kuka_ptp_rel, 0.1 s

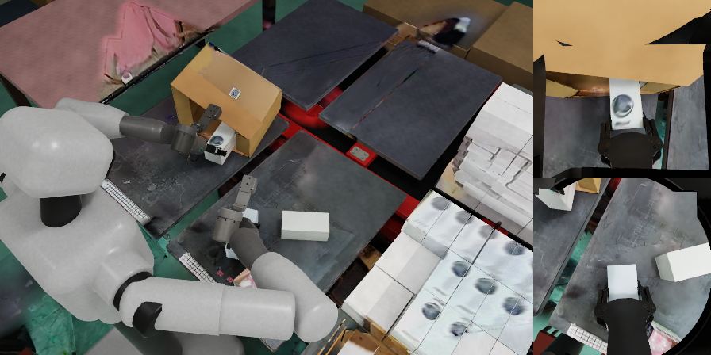R joints 84 53 -114 -124 114 20 -48, 374 -100 56, 45 25 -86, 47 -89 -2, 57. L joints -63 38 81 -98 -121 8 77, 514 173 55, 55 16 -82, 29 -96 0, 61. Camera -46 -560 1176, 43 38 -82, 67 -75 0

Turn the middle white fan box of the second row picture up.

R: PTP_REL {A1 -0.15, A2 0.04, A3 0.82, A4 0.49, A5 1.76, A6 -1.33, A7 0.05}
R: GRIP(17.6)
L: PTP_REL {A1 -1.79, A2 0.05, A3 2.24, A4 -0.05, A5 -1.05, A6 -1.31, A7 -0.39}
L: GRIP(72.4)
